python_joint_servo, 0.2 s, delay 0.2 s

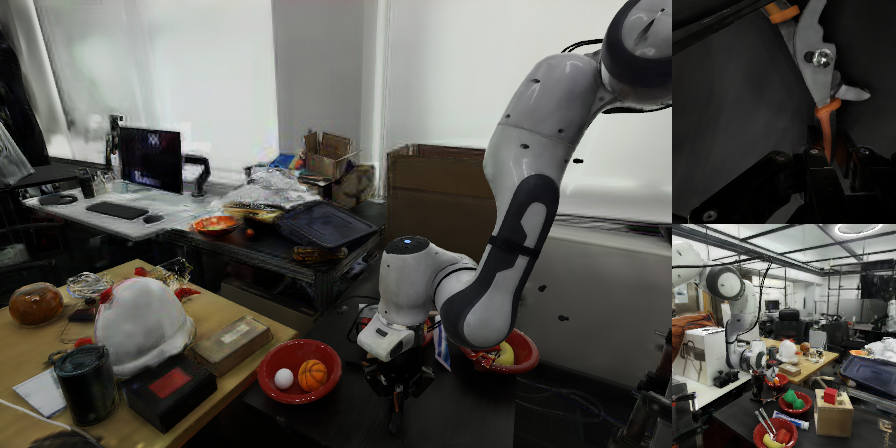R joints 0 63 14 -104 -41 161 -89, 534 187 18, -1 0 -100, -71 -71 1, 16. Camera 247 611 586, 69 -63 -35, -67 -74 0
arm.servo_j([0.008, 1.106, 0.240, -1.810, -0.722, 2.806, -1.557])
arm.gripper.move(0.016)

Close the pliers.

arm.servo_j([0.039, 1.019, 0.218, -1.940, -0.743, 2.855, -1.493])
arm.gripper.move(0.000)
